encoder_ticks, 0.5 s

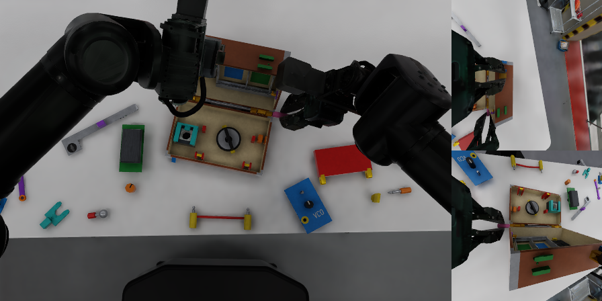R joints -65 -37 77 -79 -20 40 52, 525 -138 36, 6 38 -92, 98 -18 -1, 12. L joints -74 20 -67 -71 117 50 63, 611 33 175, 48 -9 -87, -17 -99 1, 16. Camera 303 -1 843, 17 -1 -98, 2 -100 2
1312,1622,2929,1145,1818,2500,2640,12,1210,2270,1285,1241,3382,2615,2769,16

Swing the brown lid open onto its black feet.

1312,1622,2929,1145,1818,2500,2640,0,1180,2235,1256,1324,3371,2629,2719,1
